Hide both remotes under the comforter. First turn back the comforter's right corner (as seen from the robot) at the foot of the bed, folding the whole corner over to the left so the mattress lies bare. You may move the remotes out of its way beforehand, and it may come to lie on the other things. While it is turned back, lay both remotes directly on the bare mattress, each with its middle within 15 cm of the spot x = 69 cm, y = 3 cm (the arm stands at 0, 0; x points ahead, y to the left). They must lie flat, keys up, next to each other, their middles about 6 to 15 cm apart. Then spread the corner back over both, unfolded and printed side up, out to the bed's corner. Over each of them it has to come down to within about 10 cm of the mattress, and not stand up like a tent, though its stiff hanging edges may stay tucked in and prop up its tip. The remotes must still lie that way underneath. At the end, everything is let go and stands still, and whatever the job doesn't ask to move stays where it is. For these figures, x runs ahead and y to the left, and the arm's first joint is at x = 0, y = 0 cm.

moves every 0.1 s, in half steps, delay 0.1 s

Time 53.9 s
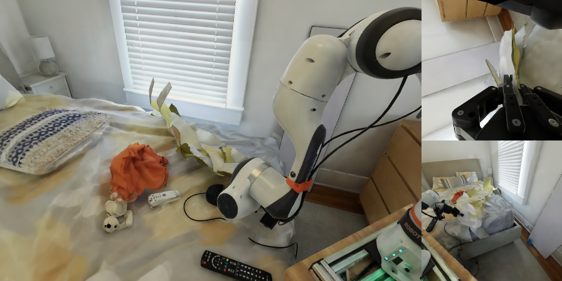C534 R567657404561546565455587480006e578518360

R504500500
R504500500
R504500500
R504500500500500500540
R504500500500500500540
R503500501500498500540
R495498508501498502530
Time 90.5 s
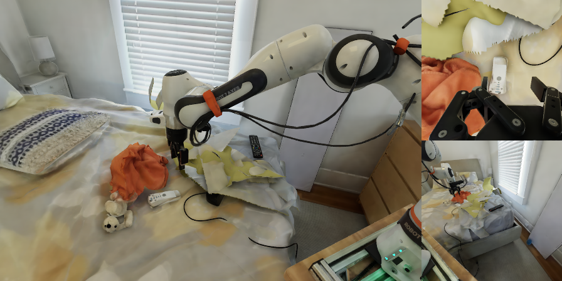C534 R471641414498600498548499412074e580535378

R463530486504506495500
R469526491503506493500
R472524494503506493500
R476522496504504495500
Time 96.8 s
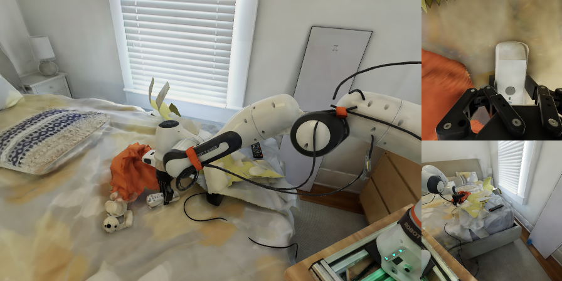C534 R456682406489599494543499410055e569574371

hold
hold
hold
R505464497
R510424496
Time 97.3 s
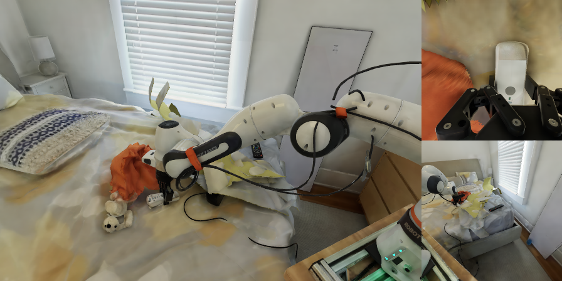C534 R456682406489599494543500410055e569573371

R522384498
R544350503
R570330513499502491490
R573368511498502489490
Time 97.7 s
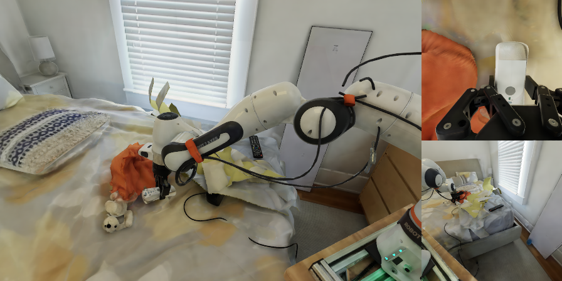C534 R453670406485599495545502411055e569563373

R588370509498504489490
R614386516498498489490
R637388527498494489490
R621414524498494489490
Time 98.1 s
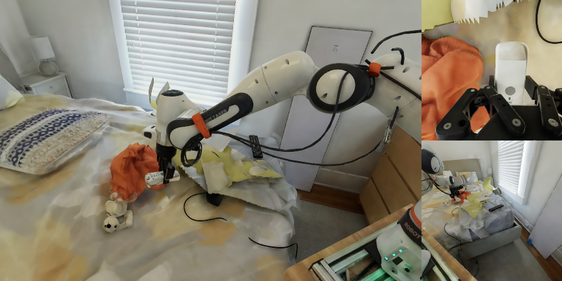C534 R459653410485599495545502411055e575546377

R621434528499488491490
R617454526500480493490
R619464527500476496490
R599468518500480496490
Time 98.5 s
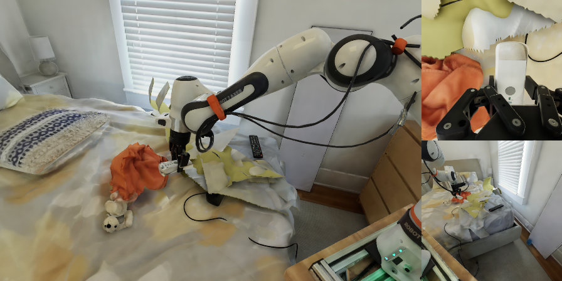C534 R472645416488599493550500413055e583534382

R600470525500480496490
R601470526502480496490
R607470532502478496490
R593472524502482496490
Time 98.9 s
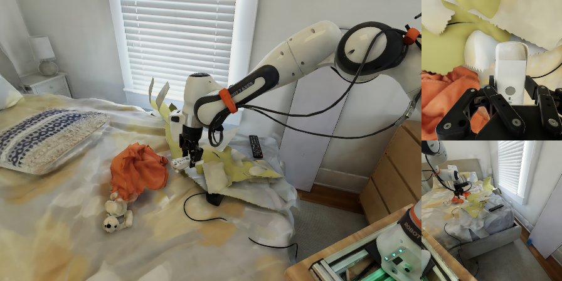C534 R483645422489599492558500418055e590529386

R597470527501480497490
R598470528501478497490
R606472533502476496490
R590472524502482496490
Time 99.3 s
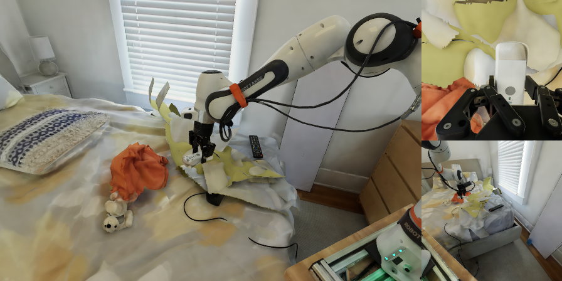C534 R493644429490599491565500424055e596526389

R591472525502482496490
R594472526503480498490
R602472531503476498490
R589472522502480496490
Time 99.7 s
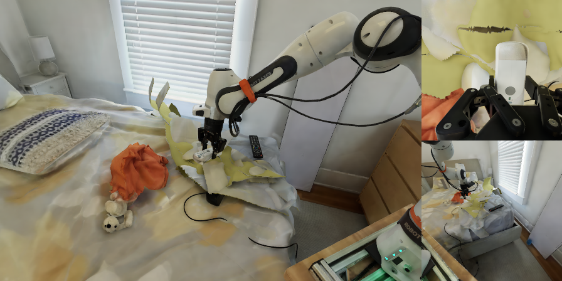C534 R503644435490599490571500429055e602523391

R593472524502480496490
R594472526502478496490
R603472530502476496490
R589472522502482496490
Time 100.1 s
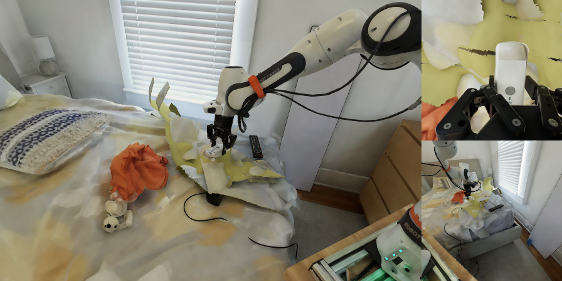C534 R513644442490599489577500436055e608521393

R593472524503480493490
R596472525503478493490
R604472527503476493490
R592472518502480492490
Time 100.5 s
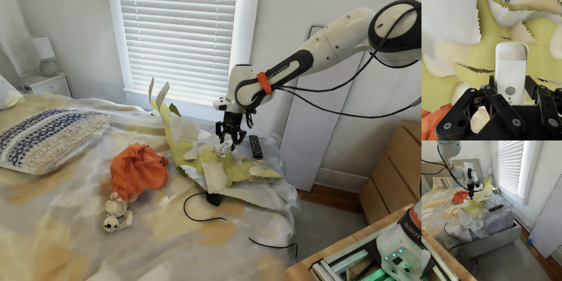C534 R523643448490599489582502443055e614520395

R595472521502480492490
R598472524502478492490
R605474531502474492490
R589474522502478492490
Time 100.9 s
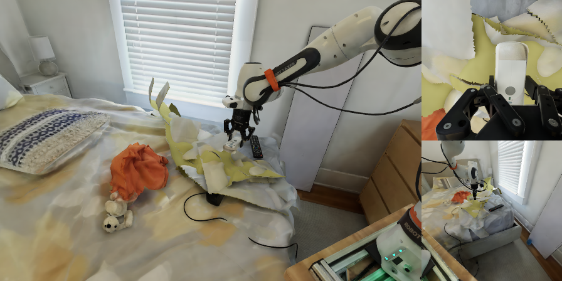C534 R533643455490599488586502450055e619519396

R591476525502478492490
R592478530502478492490
R599478537503476489490
R585478530503480489490
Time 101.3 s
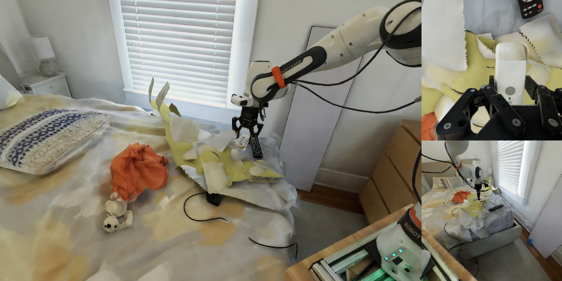C534 R543643461491599488591503458055e624519398

R583478538504480491490
R582482545502478492490
R588484554502476492490
R575486545501480490490
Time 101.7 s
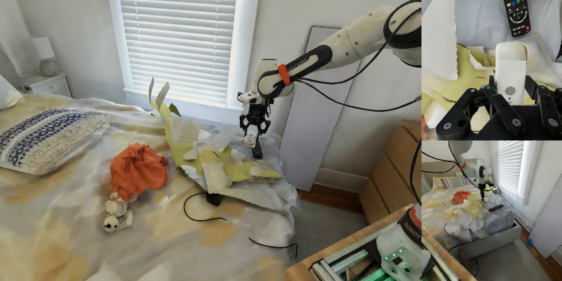C534 R552643467492599488594503465055e628520399

R576492549501480490490
R574498555499480491490
R580500563500478493490
R568498552500482493490
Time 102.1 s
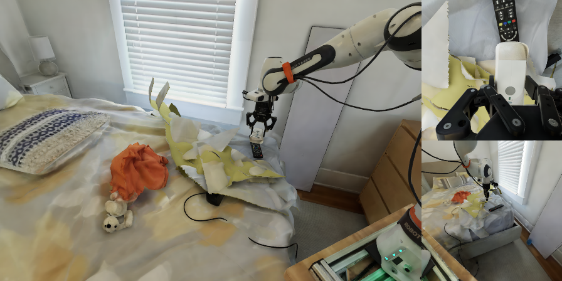C534 R561643475494599488596503473055e631522400

R572498554500482493490
R574498558500480493490
R579498566501478490490
R567496555499482491490
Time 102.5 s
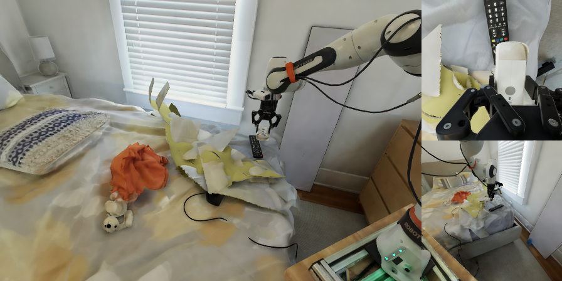C534 R569645484494599488598503481055e634526403

R568506556499482491490
R569516558500478493490
R575524564500476493490
R564518550500480493490
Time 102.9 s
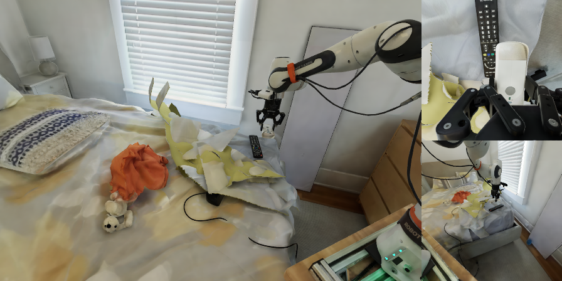C534 R577647492496599488599503490055e635532406

R556536540500488493490
R548550531499492491490
R544566529499494491490
R535550523499496491490
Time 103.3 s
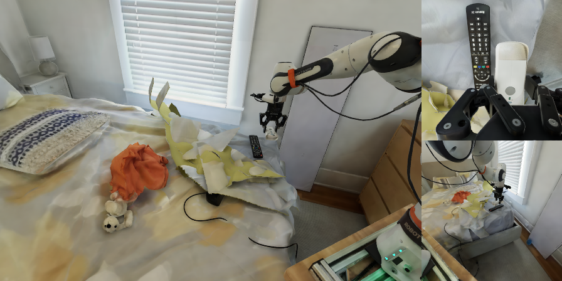C534 R582655498496599488600503495055e635540409

R528556518500496493490
R521556515500496493490
R518554514502496492490
R517550515503496493490
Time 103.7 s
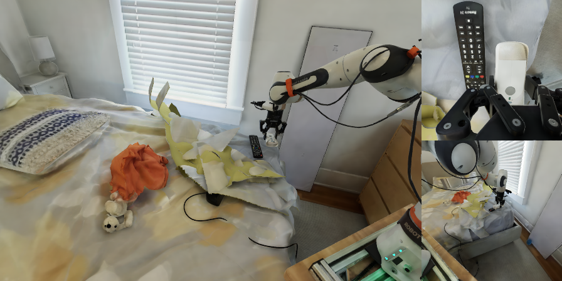C534 R584666498497599486600503496055e635548411

R517536515505498492490e504538507
R517526515503498493490e508532505
R517516515503498493490
R516510514
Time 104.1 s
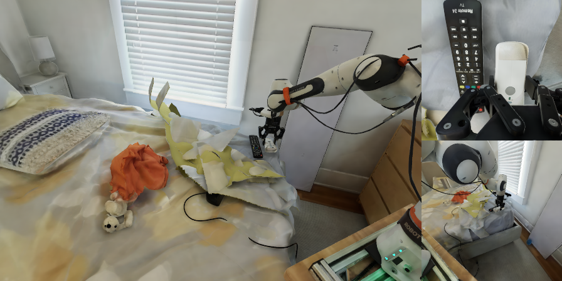C534 R584674499498599486600501498055e633554412

R516504511
R515502509
R514502510
R515506509
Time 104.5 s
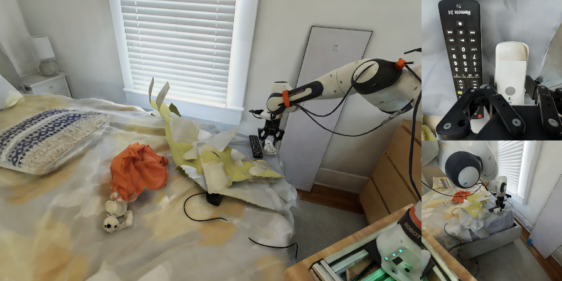C534 R584677499498599486600502498055e633557412

R514510508
R516508507
R516504507e513512501
R516502507e513508501
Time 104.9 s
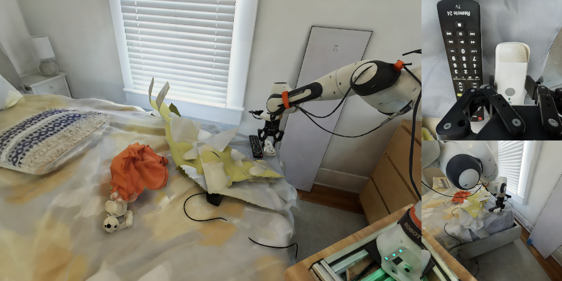C534 R584678499498599486600502498055e633559412

R516498507
R518498506
R518498503
R518498503
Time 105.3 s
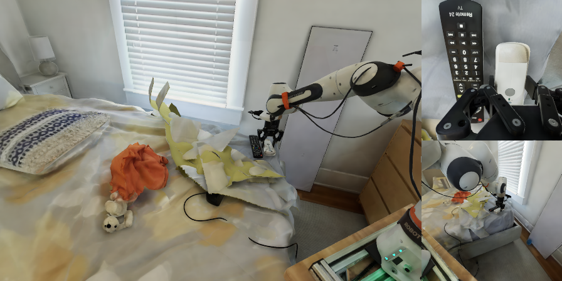C534 R584679500499599487600501499055e633560412

R517498501
R513498499
R508498497
R502498496
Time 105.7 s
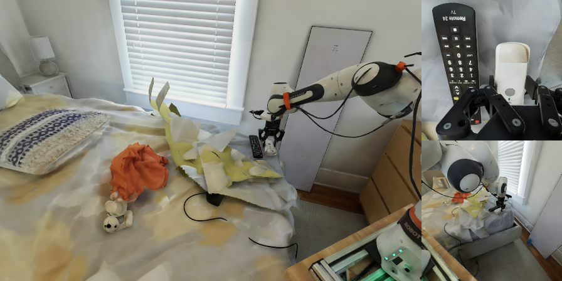C534 R586678501500599488600500497055e634560412

R500498496
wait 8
R499502498
R499504498
R499504498500500500515
R499504498500500500515
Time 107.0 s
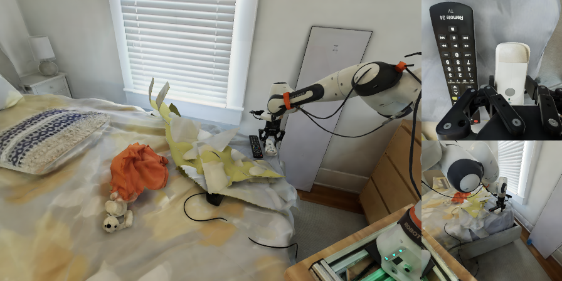C534 R586678500500599487600499497054e634560412

R499504498500500500515
R497504502501500502508
R497500507
R498498508
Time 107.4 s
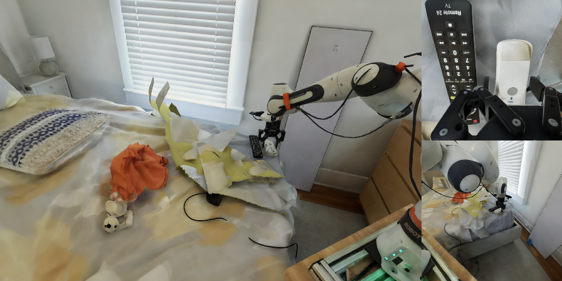C534 R587679499501599486600499498070e634560412

R498496508
R498496508
R498496508
R499498506
R500498504
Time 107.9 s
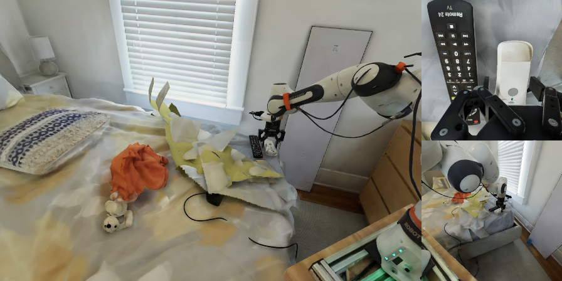C534 R586679500500599487600499498070e634560412

R500450504
R501402506
R502360492
R504334469
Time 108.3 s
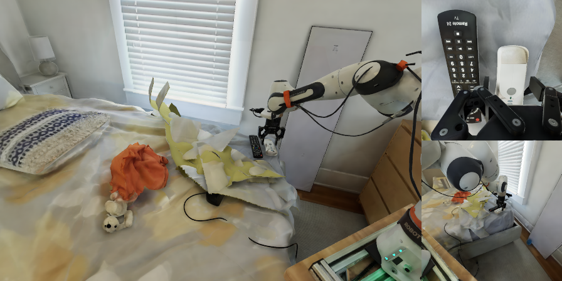C534 R586674503500599489600500498070e635557412

R507328444494500499500
R512330429492500498500
R516338419492500498500
R518342416491500496500
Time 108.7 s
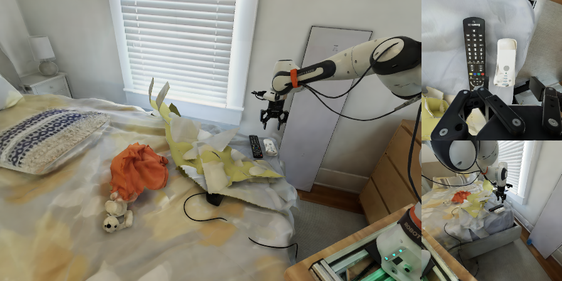C534 R585649502499600491600501498070e639541409

R517390428493502497500
R515436441493502497500
R511478453493500497500
R507498462492500498500
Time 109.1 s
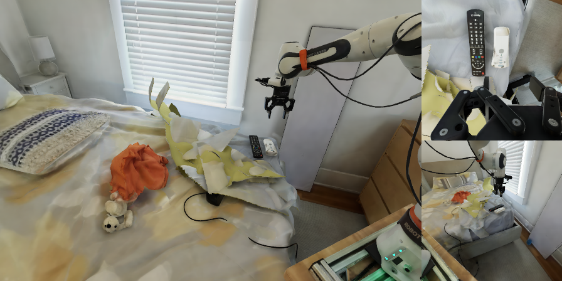C534 R586632497500600490600500498070e643527404

R503504470493500500500
R502498477
R501494483
R500490488
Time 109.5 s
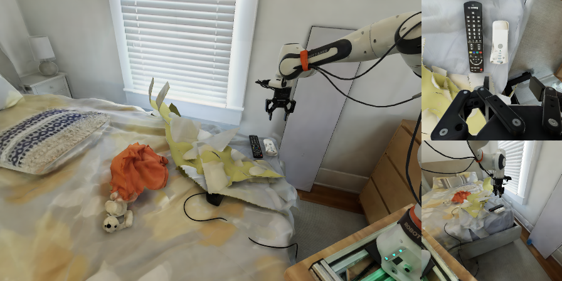C534 R587633494500599488600500498070e643526403

R500490493
R501492497
hold
hold
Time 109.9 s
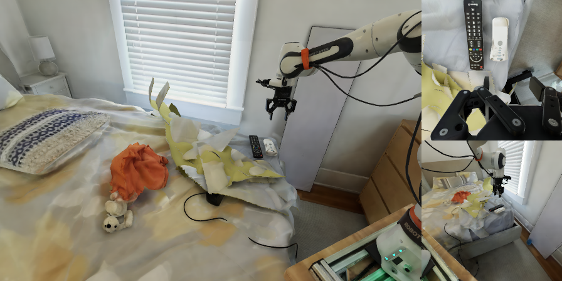C534 R587632492500599487600500498070e644525403

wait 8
R497502502e498502501
R494504499500502500500e497502502
R489506493501504497500e491502501
R481508488500506496500e487500501
R472512482500508493500e481500500
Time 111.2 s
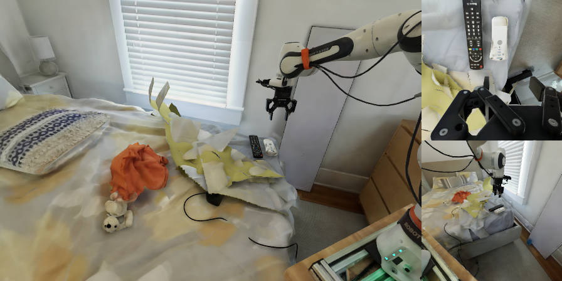C534 R587632492500599487600499496070e643525403

R466512476501510490500e474498500
R463514471500512486500e468498499
R464516468501512483500e463496497
R464518466503514479500e458494498
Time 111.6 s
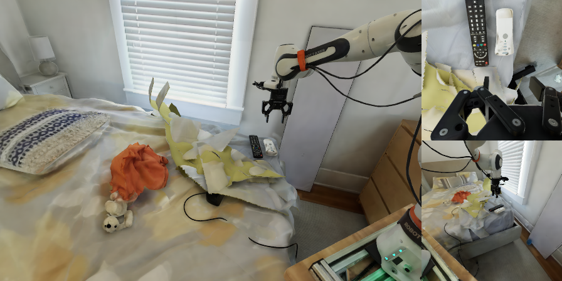C534 R581634487502599485599497490070e641525403

R465520463504516476500e455492495
R465518458507516474500e453490492
R462518455509518473500e449488490
R463516452511520469500e447486486
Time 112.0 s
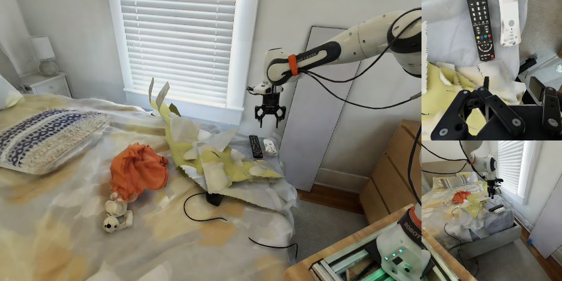C534 R573637480508598484598489481070e635525403

R464514447513520468500e443484484
R465512444515522467500e441482481
R464512442518522468500e440480479
R466510441522524467500e439478474
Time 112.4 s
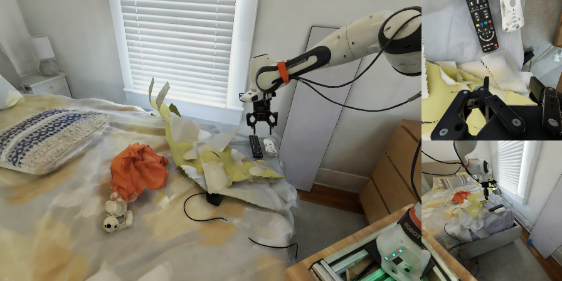C534 R565641470518597484592478469070e627525401

R466510439525524468500e438478473
R468508437526526467500e438478468
R470506436529526468500e436478465
R471504435535526469500e434478463
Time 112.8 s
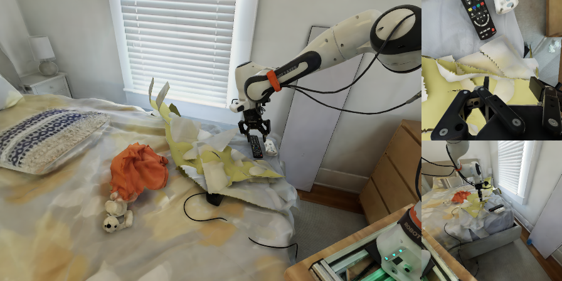C534 R557644459529595488583469454070e618523399

R471504435538526469500e437476459
R473502434541526472500e437476457
R476500435544526472500e438478454
R477498437546526476500e439476451
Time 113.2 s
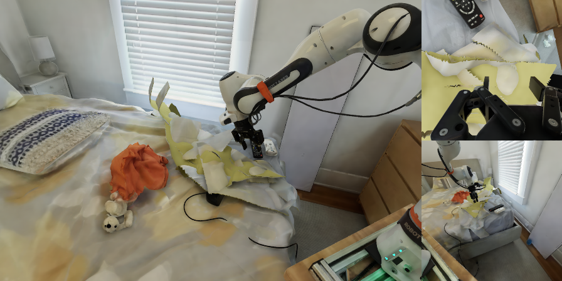C534 R550646446541591496569466436070e609522394

R478496438550524478500e441476447
R479492440552524482500e442476444
R479490440554522485500e445476442
R480488442556522488500e448476440
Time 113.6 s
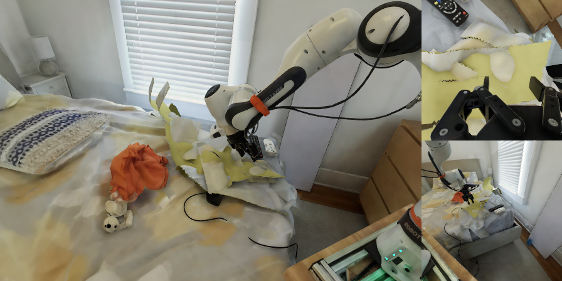C534 R545648434550586507555475420070e600520388

R481486443559522492500e449476437
R482484445560520493500e452478435
R483482447562518497500e454478434
R483480450562516501500e458478432
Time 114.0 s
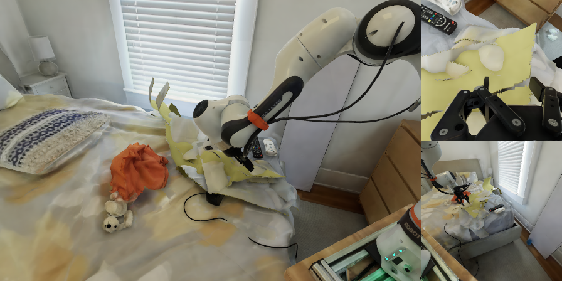C534 R542648423556580521542494409070e593518380

R484480451563516506500e462478432
R485478453562514508500e466478431
R484474456561512511500e469478432
R484474456562510516500e471478431
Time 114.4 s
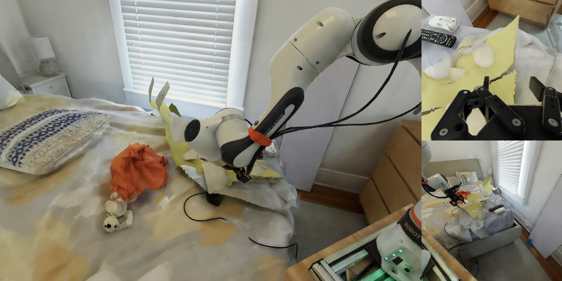C534 R539648413558573536531521407070e586516371

R483472458561510518500e475478430
R483472458559508522500e478480431
R483470461557506523500e481480432
R482470464555504524500e485480434
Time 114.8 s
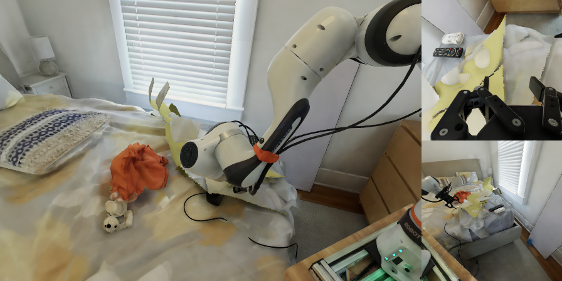C534 R537646404556566550520548415070e582515362

R480468465552502526500e487482435
R482470467551502529500e490482438
R482470467548500531500e492482439
R481470469545498531500e494482442
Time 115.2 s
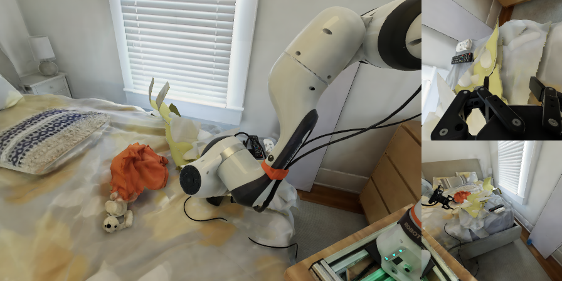C534 R535644397551559563508569428070e579513354

R482468471542496530500e497484443
R482468471541496531500e499484446
R481470474538496531500e501484450
R481470474535494530500e501486452
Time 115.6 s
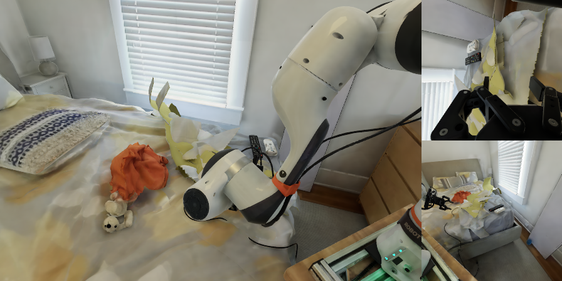C534 R533642391544553572494582443070e578512346

R481472477531492528500e503486456
R482474478529492527500e505486459
R481474481525492525500e504488462
R483474485524492523500e507488465
